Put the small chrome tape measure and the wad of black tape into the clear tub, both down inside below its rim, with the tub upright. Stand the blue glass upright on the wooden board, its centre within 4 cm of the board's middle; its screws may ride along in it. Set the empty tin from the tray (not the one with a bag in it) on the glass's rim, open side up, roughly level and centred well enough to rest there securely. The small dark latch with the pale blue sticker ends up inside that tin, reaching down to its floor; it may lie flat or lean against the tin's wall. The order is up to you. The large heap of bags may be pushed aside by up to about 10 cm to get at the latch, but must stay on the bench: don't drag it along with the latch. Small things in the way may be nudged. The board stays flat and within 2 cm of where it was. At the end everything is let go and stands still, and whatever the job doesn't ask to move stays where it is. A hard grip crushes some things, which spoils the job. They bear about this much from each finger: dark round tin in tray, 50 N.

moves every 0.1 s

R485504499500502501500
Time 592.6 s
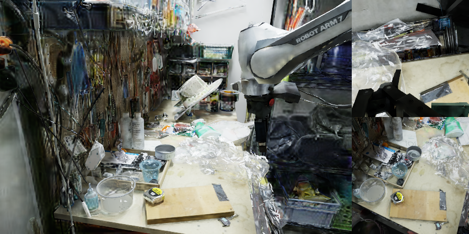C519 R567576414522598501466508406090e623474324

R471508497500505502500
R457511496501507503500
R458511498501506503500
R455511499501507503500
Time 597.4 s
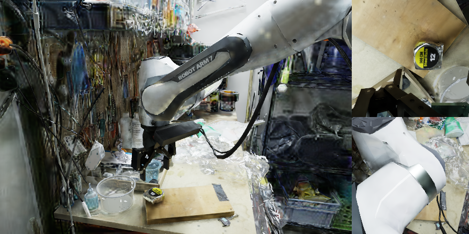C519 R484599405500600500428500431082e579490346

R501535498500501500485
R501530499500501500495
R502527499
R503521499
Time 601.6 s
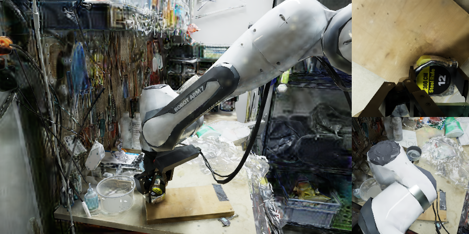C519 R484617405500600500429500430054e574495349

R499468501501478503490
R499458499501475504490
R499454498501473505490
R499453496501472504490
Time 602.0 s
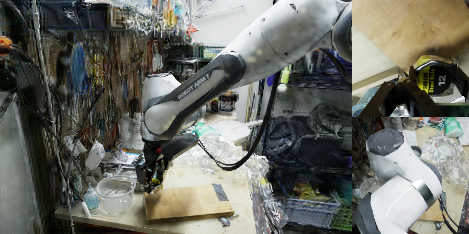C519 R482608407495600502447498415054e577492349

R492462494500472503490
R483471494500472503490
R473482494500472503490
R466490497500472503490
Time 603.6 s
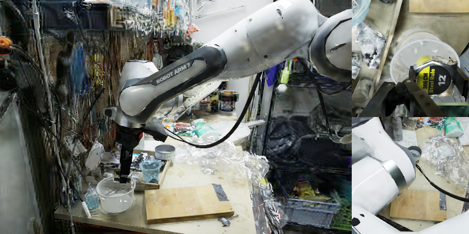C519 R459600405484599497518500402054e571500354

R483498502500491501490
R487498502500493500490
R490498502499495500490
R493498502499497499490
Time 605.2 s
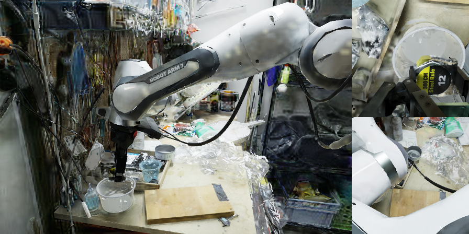C519 R455600406484599495525499403054e568504356

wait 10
R499513500
R496523500
R495530501
R492533501
R490532502
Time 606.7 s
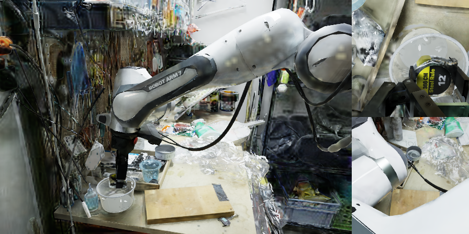C519 R456606406485599494525498403054e567506357

R489527502
R489522502
R489514502502500503490
R489512502502500503490
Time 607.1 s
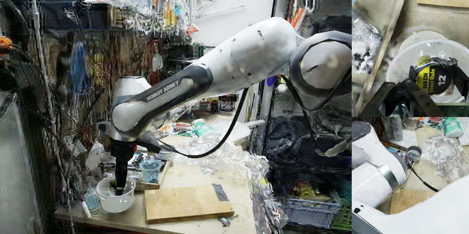C519 R455611405485599494525498403054e566508358

R490511502
R491513502
R491513502
R492513502
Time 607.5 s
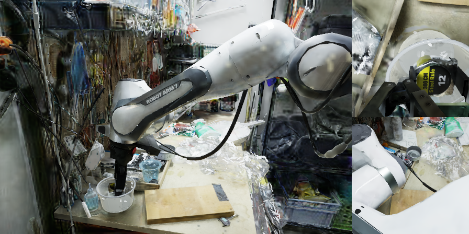C519 R455613405485599494525498403054e565509358

R492513502
R492510502
R492508502
R492507502
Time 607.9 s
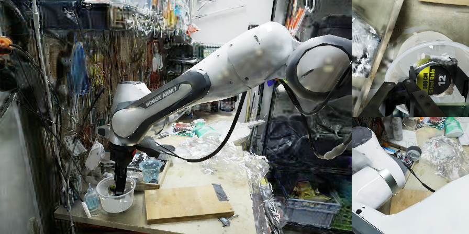C519 R454614405485599494525498403054e565510359

R492506502
R493505502
R496504502
R498502503
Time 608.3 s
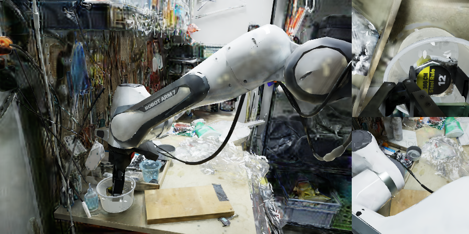C519 R453616405483598495525500403054e564510359

R499500503
R499499503
R500499502
R500499501
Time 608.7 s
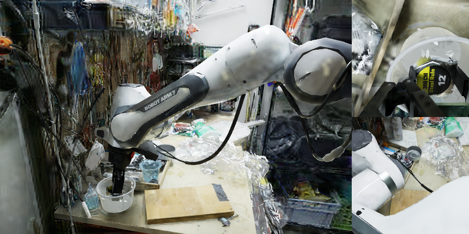C519 R452616406483598496525500403054e564511359

hold
R501500500500500499514
R501500499500500499510
R501500499499500499510
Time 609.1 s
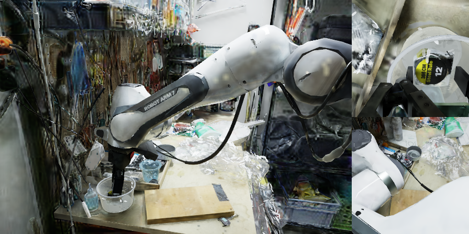C519 R452616406483598496525501403062e564511358

hold
R502501499
R502502499
R502502499
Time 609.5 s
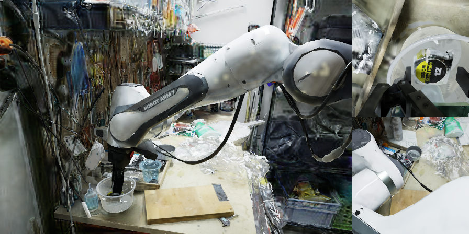C519 R452616406483598496525500403064e563511358

hold
hold
hold
hold
R503483501
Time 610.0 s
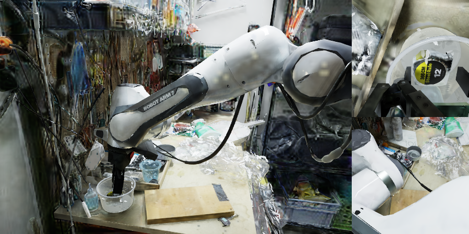C519 R452616406484599496525500403064e564511359

R506468501
R513450507500501500500
R521436512500502500500
R528445521500509499500
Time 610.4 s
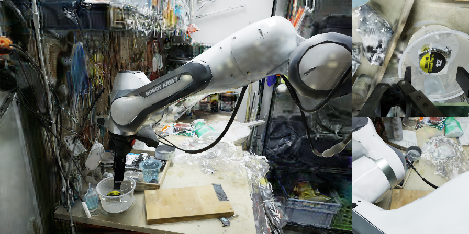C519 R454605410484599497523500403064e566508358

R533460528499516499500
R529479523499516499500
R529494524498518498500
R529501524498519498500
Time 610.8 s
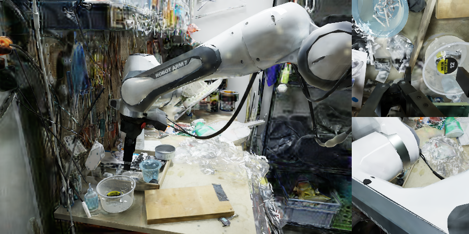C519 R461597420486599500507501400064e570504359

R525501519498517498500
R526499522498518499500
R525498522498518499500
R524497521498518499500
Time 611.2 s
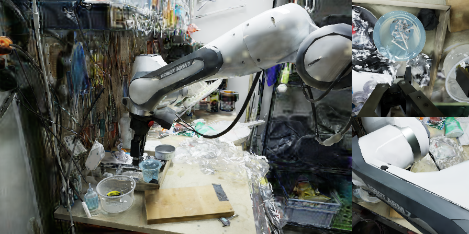C519 R468598429488599503489502401064e571504360

R517497513498513500500
R513496510498511500500
R511496508498509501500
R510496508498509501500
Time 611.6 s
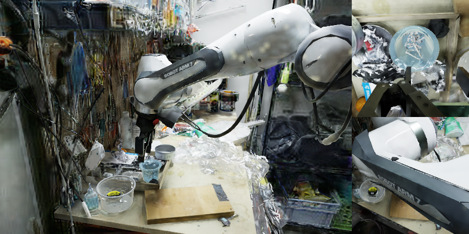C519 R473598435490599504478502403064e571504361

R509496507498508501500
R508496506498507501500
R507496505498506501500
R506497504498506501500
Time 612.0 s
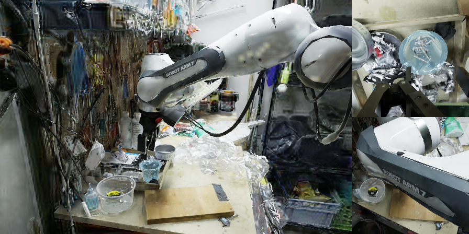C519 R475597438491599505471502404064e572504361

R506498504498506501500
R506498504497505501500
R504498502497504501500
R502499500498502501500
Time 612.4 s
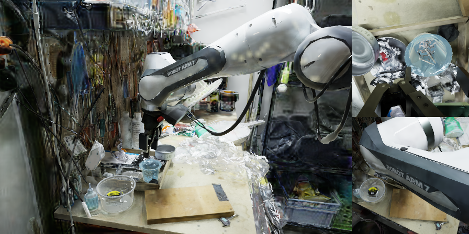C519 R477597440491600505467502405064e572504362

hold
R499500497
R499500497
R499500497
R499500497
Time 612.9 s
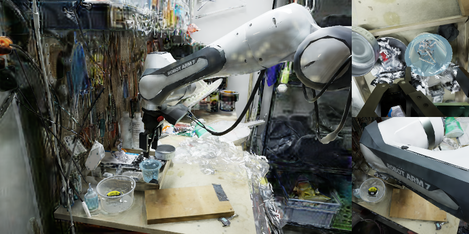C519 R477597439491599504467501406064e572504362

R499500498
hold
hold
hold
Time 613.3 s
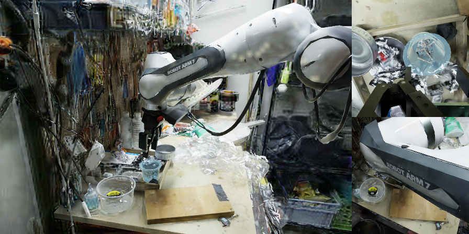C519 R476597439490599504466500406064e572504362

hold
R501506501500500500526
R501511501500500500526
R501522502500501500523
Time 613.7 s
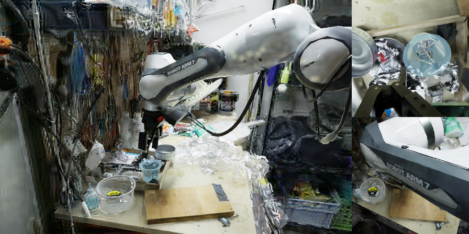C519 R477598439491600503466500406080e572505362

R500529503500501500514
R499531504500501501505
R497529504
R497524504
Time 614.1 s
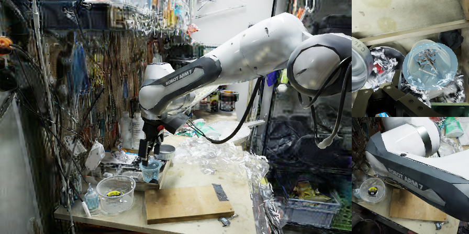C519 R477606439492600502465499406090e570507364

R497518504
R497514503
R498512503
R498511503
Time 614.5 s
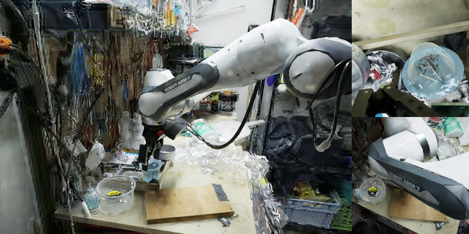C519 R477610439492600502465499406090e569509364

R498511503
R498512503
R498509503
R498506503
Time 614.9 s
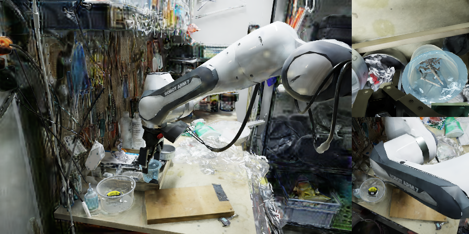C519 R477613439492600502465499406090e569510365

R498504503
R498502503
R499502502
hold
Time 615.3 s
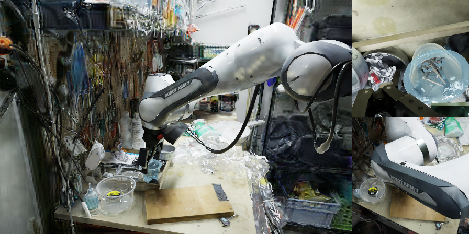C519 R476614440491600503465499406090e569510365

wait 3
R500498499
R500498499
R500498499
R500498499
R500498499
R500498499
R500498499
R500498499
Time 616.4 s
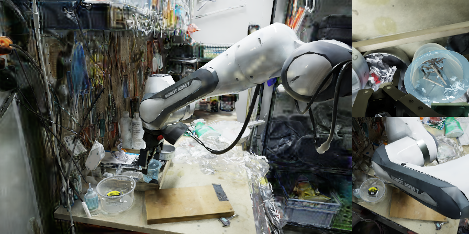C519 R476614440490599503465500406090e569510365

hold
hold
hold
hold
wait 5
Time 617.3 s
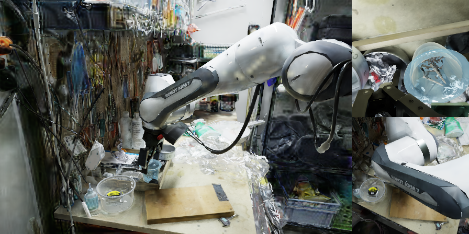C519 R476613440490599503465499406090e569510365

R501501499500500499460
R501500499500500499460
R501500499500500499460
R501500499500500499460
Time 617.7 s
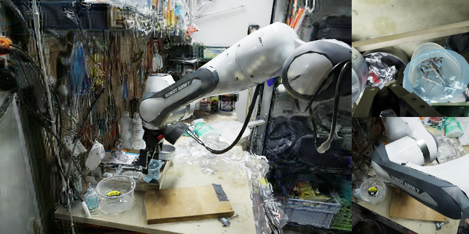C519 R476613440490599503465499406081e569510365

R501500500500500499460
R501500500500500499460
hold
hold
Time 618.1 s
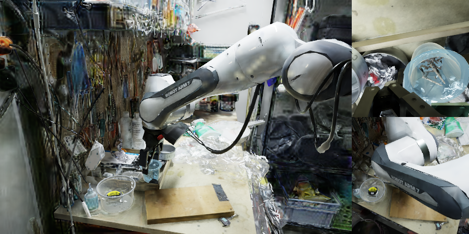C519 R477613440490599503465499406081e569510365

hold
hold
R499487501
R499473501
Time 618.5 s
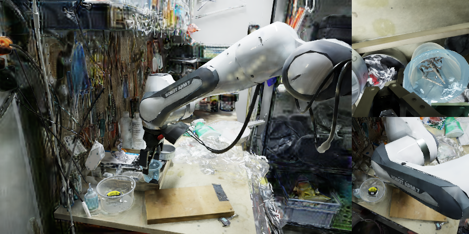C519 R477613439491600502465499406081e570509364

R500454500
R501437499
R511448488
R521465477
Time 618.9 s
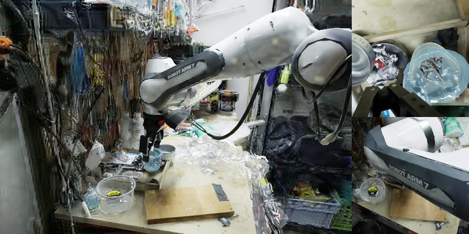C519 R478599438491600502466499406081e573504362

R530485468
R527498472
R527502471
R528502470503501502490
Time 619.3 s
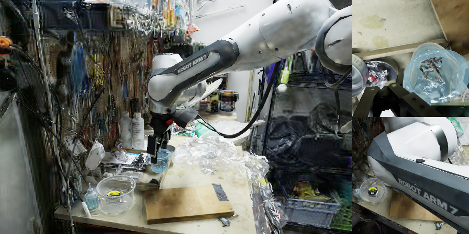C519 R486598430493600500467498406081e578496356

R531501467503501503490
R525498473503501503490
R526497471503502503490
R527496470503502503490
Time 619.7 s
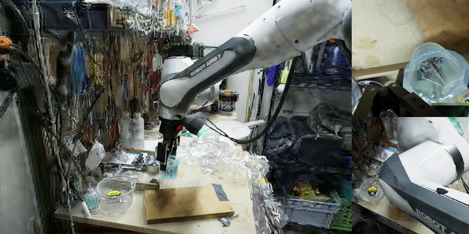C519 R494599421493600501467498406081e584489351

R530497466503502504490
R523497473503502504490
R524500472503502504490
R522502473503502504490
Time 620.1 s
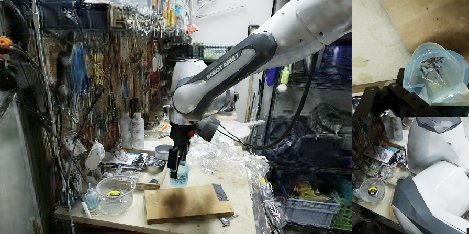C519 R502600413493600501467499405081e590484345

R521505473503502504490
R515503479503503504490
R510506485503503504490
R505507491503503504490
